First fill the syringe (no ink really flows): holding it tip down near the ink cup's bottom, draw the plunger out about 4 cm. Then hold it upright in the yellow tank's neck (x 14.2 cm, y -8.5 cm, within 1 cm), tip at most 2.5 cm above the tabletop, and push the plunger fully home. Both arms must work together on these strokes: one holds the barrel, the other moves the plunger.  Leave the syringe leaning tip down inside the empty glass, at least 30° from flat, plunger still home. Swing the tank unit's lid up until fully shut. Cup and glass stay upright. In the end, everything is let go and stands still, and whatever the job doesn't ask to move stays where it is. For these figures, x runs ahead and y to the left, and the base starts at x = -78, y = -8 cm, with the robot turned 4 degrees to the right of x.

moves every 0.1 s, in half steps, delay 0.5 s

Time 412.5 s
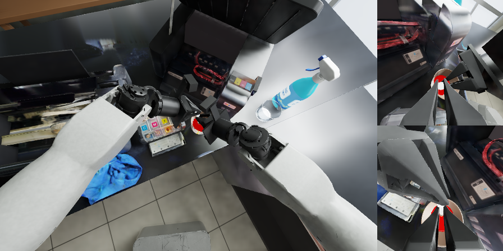C572 R512620294447566553571501571008e613584184 L513612297582555514537467413011e412573197 E500533

L493478508
L493472510
L493466512
L493468512
L493468512
L493470510
L491470509
L493474510
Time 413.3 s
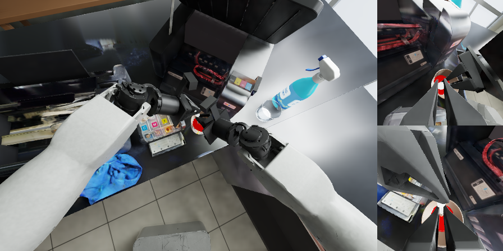C572 R512620294446566553571501571008e613584184 L512610298582556513537466413011e412571197 E500533

L495476508
R502504500 L498484506
L498490504
L498492504
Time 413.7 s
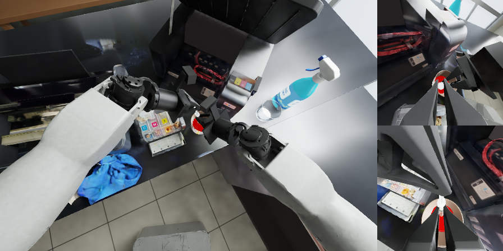C572 R512620294446566553571501571008e613584184 L511606299582556513537466413011e412569198 E500533

L500492504
L500492502
L500492502
L500492504
